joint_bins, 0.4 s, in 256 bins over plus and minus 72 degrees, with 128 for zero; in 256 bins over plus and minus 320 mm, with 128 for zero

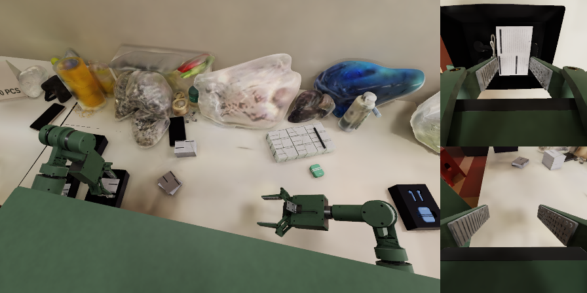R joints 95 -102 76 95 37 -86 110, 337 -86 86, 4 77 -64, 100 -5 0, 85. L joints -80 -87 91 -122 -3 112 -101, 330 503 40, 0 0 -100, 99 15 0, 60. Torso joints 270. Base. Head 12 58. Camera 116 12 828, 52 11 -85, 20 -98 0

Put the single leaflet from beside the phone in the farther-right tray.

128 128 128 128 128 128 128 253 126 128 128 124 127 134 128 227 128 128 128 128 128 128
